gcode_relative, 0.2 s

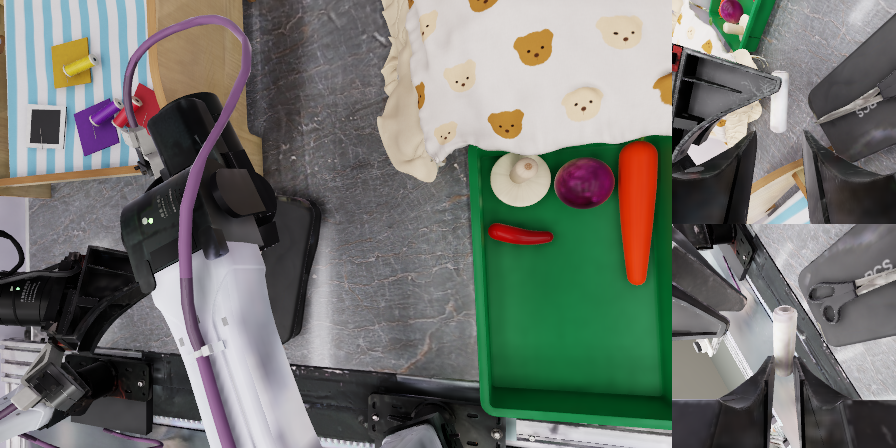R 238 -53 227, -25 72 -65, 46 -50 -73, 16. L 233 6 252, -10 -85 -51, -47 49 -73, 36. Camera 301 -349 675, -1 29 -96, 1 -96 -29

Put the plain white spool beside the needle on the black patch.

T1 G91 G1 X0.0 Y0.0 Z0.0 A0.0 B0.0 C0.0 S0.0
T2 G91 G1 X0.6 Y-1.2 Z-0.7
